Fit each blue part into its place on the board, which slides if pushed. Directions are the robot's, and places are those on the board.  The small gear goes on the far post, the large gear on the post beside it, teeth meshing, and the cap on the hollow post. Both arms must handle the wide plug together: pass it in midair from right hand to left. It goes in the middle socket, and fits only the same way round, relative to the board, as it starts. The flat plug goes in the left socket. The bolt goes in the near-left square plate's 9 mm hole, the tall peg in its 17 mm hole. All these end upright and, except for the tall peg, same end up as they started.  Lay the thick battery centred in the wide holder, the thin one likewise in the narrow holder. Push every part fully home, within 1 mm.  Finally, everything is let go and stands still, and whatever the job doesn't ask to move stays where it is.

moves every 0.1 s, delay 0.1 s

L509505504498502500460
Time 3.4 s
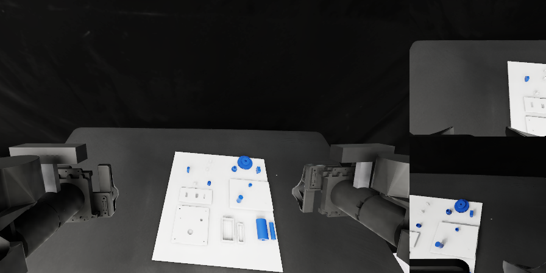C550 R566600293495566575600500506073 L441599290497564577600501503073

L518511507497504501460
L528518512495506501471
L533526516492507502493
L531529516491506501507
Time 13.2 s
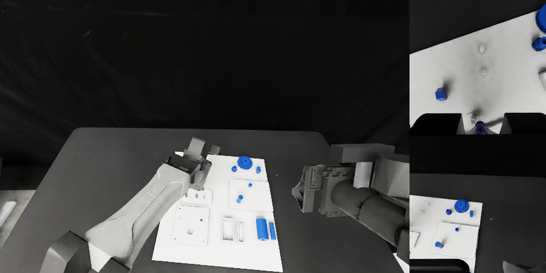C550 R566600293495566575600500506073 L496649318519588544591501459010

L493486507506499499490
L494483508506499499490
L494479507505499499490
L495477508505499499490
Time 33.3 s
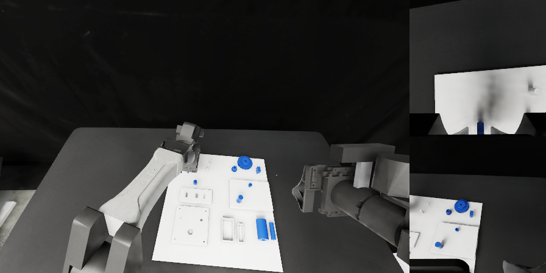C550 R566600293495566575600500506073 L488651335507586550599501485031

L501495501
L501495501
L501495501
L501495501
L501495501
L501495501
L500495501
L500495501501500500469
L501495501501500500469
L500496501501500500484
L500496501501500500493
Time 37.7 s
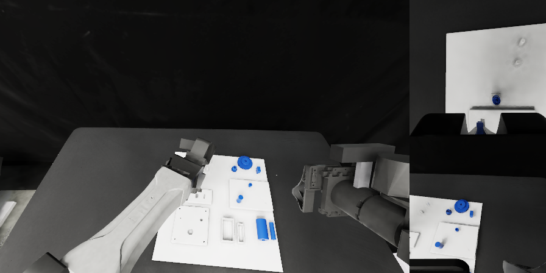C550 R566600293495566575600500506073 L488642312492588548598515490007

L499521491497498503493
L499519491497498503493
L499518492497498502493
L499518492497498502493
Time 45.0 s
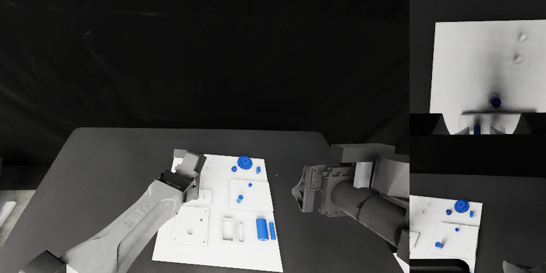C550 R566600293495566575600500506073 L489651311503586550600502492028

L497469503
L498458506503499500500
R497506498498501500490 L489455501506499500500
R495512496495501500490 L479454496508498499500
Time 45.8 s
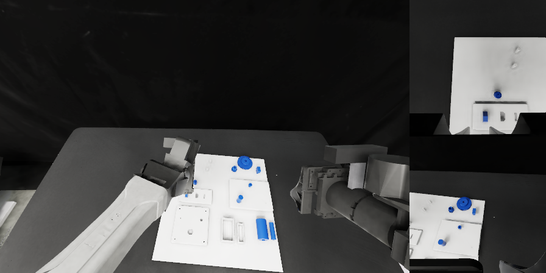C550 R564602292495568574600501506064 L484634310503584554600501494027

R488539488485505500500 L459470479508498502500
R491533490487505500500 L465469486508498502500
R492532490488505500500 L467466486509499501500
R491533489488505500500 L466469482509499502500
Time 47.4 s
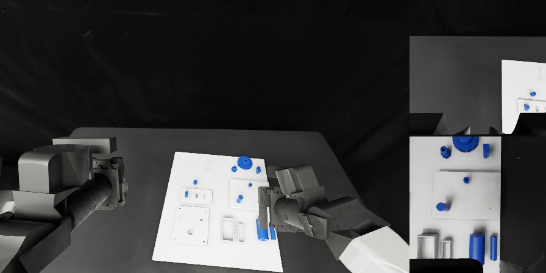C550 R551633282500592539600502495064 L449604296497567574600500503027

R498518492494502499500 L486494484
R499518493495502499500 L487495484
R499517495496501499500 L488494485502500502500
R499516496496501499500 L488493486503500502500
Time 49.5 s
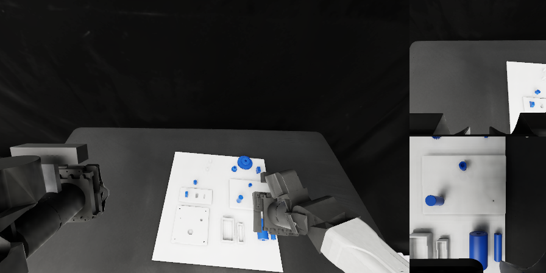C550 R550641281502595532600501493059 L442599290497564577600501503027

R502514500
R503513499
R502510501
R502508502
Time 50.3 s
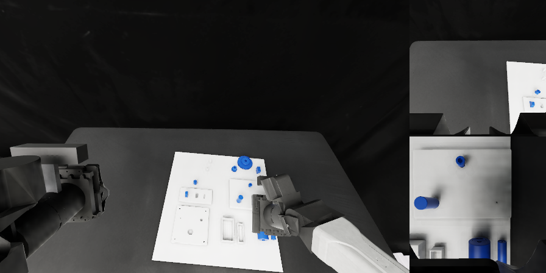C550 R550648282502595532600501493052 L442599290497564577600501503027

R502507501
R503504500
R503501501
R503500501
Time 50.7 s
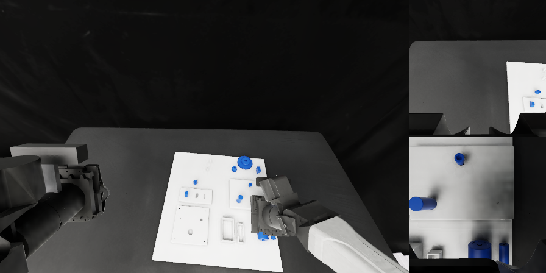C550 R550650282502595532600501493052 L442599290497564577600501503027

R502500501
R502500501
hold
R501500501500500500470
R501499501500500500470
R501499500500500500484
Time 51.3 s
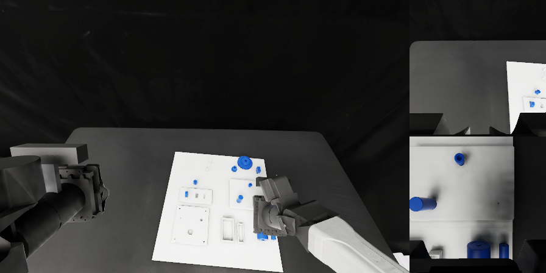C550 R550650282502595532600501493034 L442599290497564577600501503027

R501499501500500500493
R501499501500500500493
R501499500500500500493
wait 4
R499489500
R498480500
R492464502
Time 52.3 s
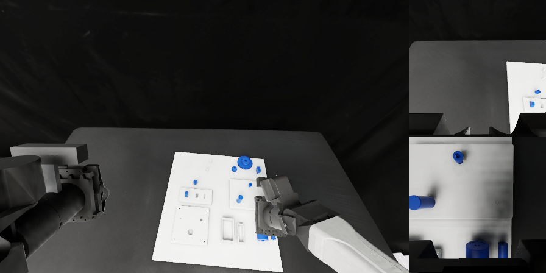C550 R550650280503596529600500493030 L442599290497564577600501503027

R485449509504499502490
R470454513506500503490
R457466511507500503490
R459480506505502503490
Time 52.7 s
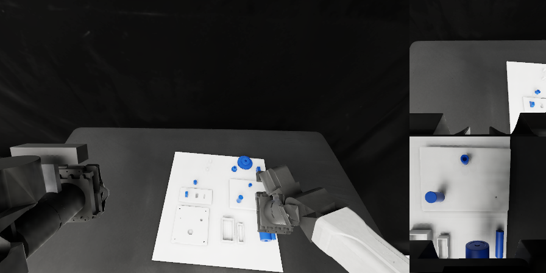C550 R545639280502596527600499496030 L442599290497564577600501503027

R459490503501504502490
R461496504499505501490
R460497504500504501490
R465498504501504502490
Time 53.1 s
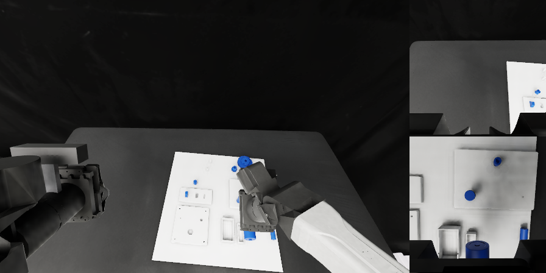C550 R535638280502597525600499496030 L442599290497564577600501503027

R471499504502504502490
R476500504502504502490
R478500504501504501490
R483498505502503501490
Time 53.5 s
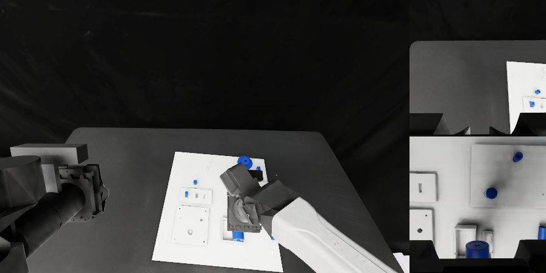C550 R528640280502597523600499495030 L442599290497564577600501503027

R486499505503503501490
R489500504503502501490
R489503504503502501490
R489505503
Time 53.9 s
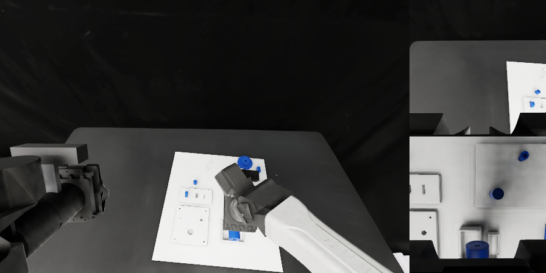C550 R526641280502597523600499493030 L442599290497564577600501503027

R490507501
R492507499
R494506498
R496506497
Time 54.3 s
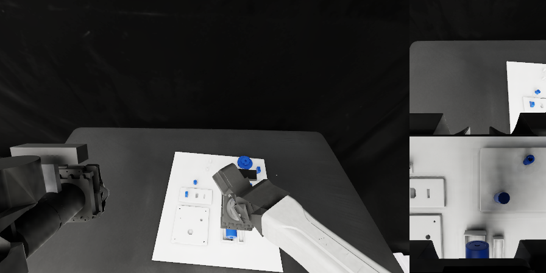C550 R524641282501597525600501493030 L442599290497564577600501503027

R496505496
R496505496
R496504496
R496504496
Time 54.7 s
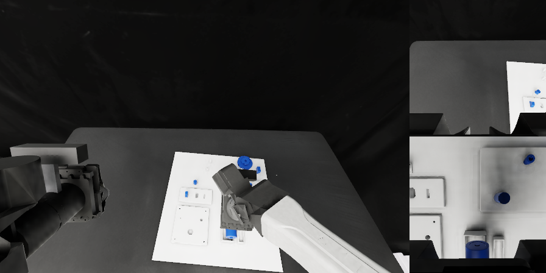C550 R524642281501597525600501493030 L442599290497564577600501503027

R497504497
R498503499
hold
hold
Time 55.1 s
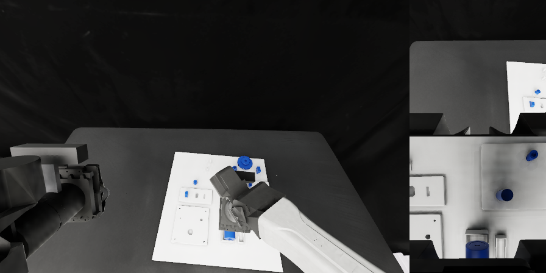C550 R523643281502597525600500492030 L442599290497564577600501503027

hold
hold
R500502501
R501505501499500501490
R501507500
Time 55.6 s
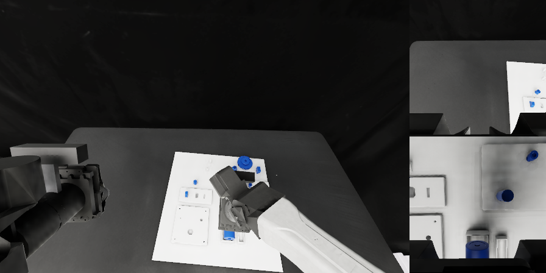C550 R523643281502597526600500491030 L442599290497564577600501503027

R502507499
R501506500
R501505501
R500505501500500501490
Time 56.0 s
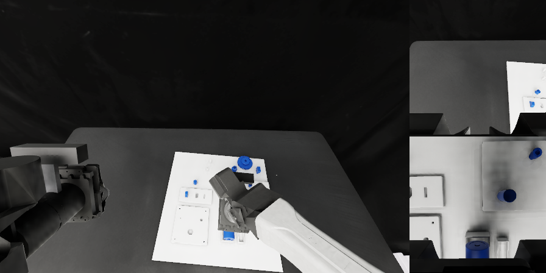C550 R523645281502597525600500491030 L442599290497564577600501503027

R500505500501499500490
R500503499
hold
hold
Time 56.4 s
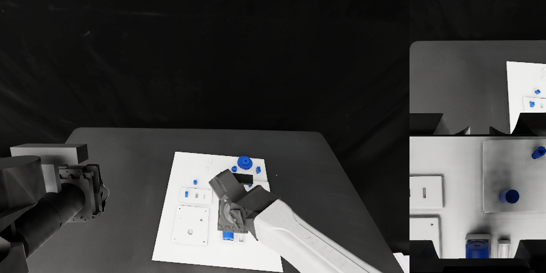C550 R523647281502597526600500492030 L442599290497564577600501503027

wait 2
R501501501501500500490
R501503502502500500490
R501503502503500500490
R501502501503500500490
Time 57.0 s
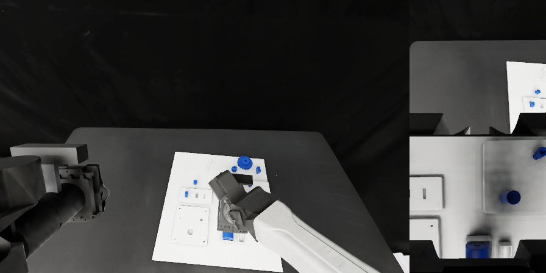C550 R523648282502596527600501492030 L442599290497564577600501503027

R500502500
R500501500503500500490
hold
R500497500
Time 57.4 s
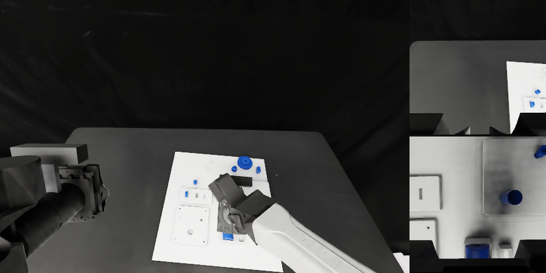C550 R523650282502596529600500492030 L442599290497564577600501503027

R500497500
R500497500
R500498500
R500498500
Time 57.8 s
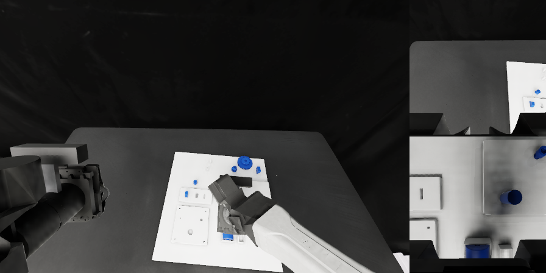C550 R523650282502595530600500492030 L442599290497564577600501503027

R500498500
R500498500
R500498501
R500498501
R500498501
R500498500
R499498501
R501498502
R502498503
R502498503
R501498503
R501498503
R501498503
R500498502
R500498502
R500498502
R500498502
R500498502
R499498502
R499498502
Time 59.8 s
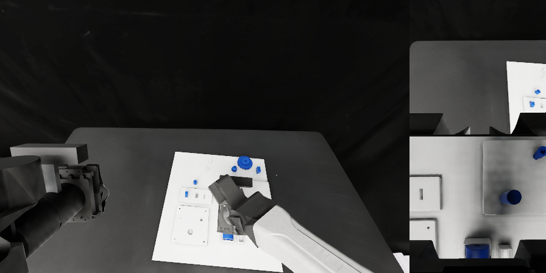C550 R523650282502595531600500492030 L442599290497564577600501503027

R499498502
R499498502
R499498501500500501517
R500499500500500501517
R499491501500500501513
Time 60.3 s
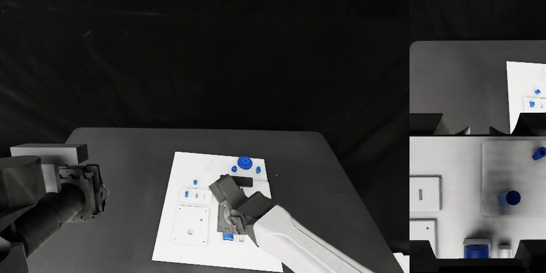C550 R523650282502595531600500492041 L442599290497564577600501503027

R498484501
R499474502
R501468502
R516477500501500501517
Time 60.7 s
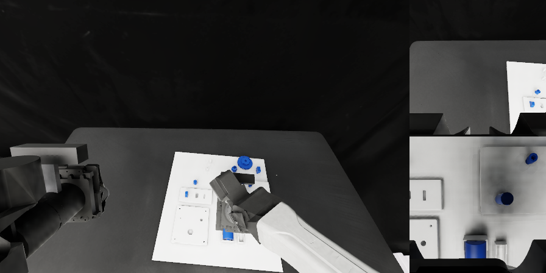C550 R524644282503595530600499492046 L442599290497564577600501503027

R529488499501499501517
R538498495499499500507
R543508489497498498500
R542513487496497498500
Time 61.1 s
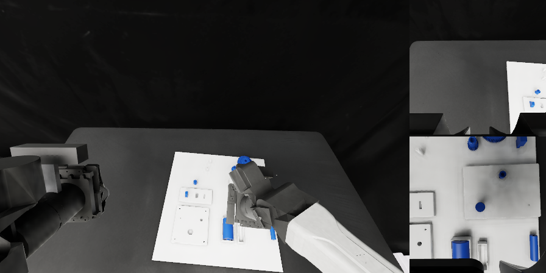C550 R533637284502594534599501489063 L442599290497564577600501503027

R543514486496496498500
R530512488496496499500
R527512488497496499500
R524512489497496500500
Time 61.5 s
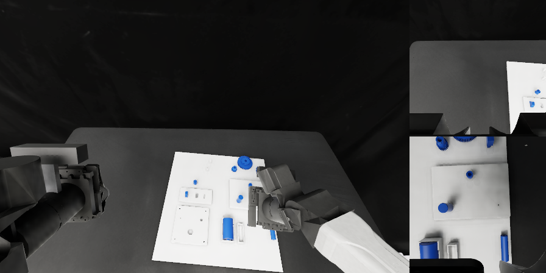C550 R547637283504594534599500489063 L442599290497564577600501503027

R525513487496496500500
R522512489496497500500
R516512489496496500500
R509512490497497500500
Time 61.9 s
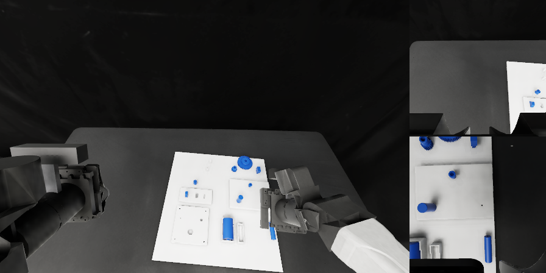C550 R556638282504594534600500490063 L442599290497564577600501503027

R506514491497497500500
R505516492496498501500
R505518491496498501500
R505519491496499500500
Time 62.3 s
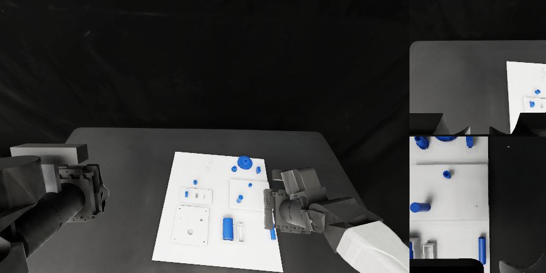C550 R558639283503594535600500491063 L442599290497564577600501503027

R504520490495499500500
R505519491495499500500
R503517491495499500500
R501517490495499500500
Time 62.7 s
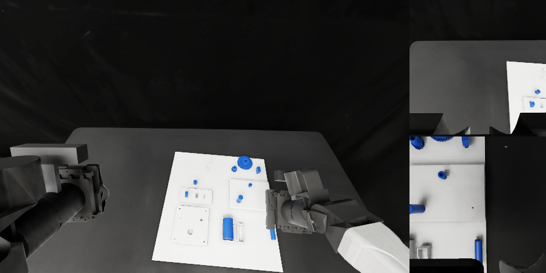C550 R559640283503594535600500492063 L442599290497564577600501503027

R500516490495499500500
R499516490495499500500
R499515490495499501500
R499515490495499501500
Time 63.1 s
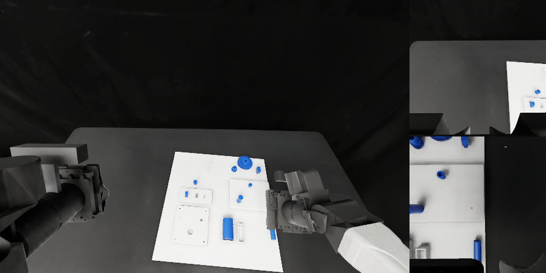C550 R560641282503594535600500492063 L442599290497564577600501503027

R500513491495500500500
R500508495497500500500
R500506498
R500504499
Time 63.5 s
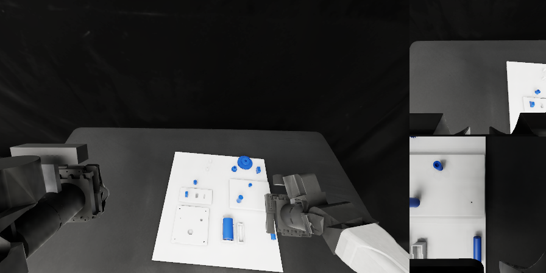C550 R560643280502595532600500493063 L442599290497564577600501503027

R500502500
hold
hold
hold
R499507500500500500471
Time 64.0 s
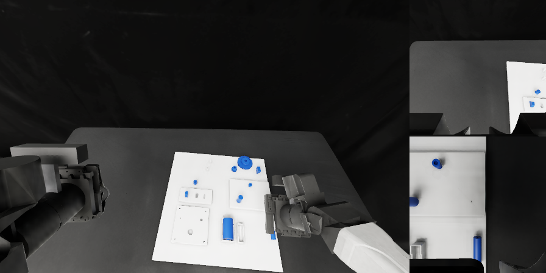C550 R559644280502595532600500493063 L442599290497564577600501503027

R498513500500500500471
R499512499499500500485
R499511498499500500507
R499509501
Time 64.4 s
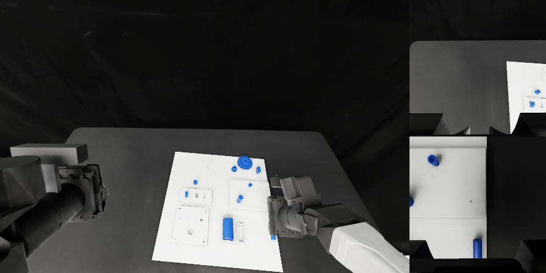C550 R559648280502595532600500493035 L442599290497564577600501503027

R499509501
R499507500
R499506500
R500506501
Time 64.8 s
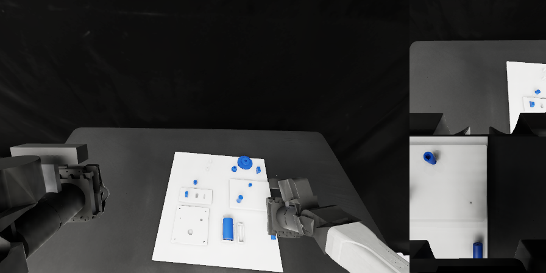C550 R559650281502595532600500493034 L442599290497564577600501503027

R500508501499501500500
R500507501
R501505501
R501501501
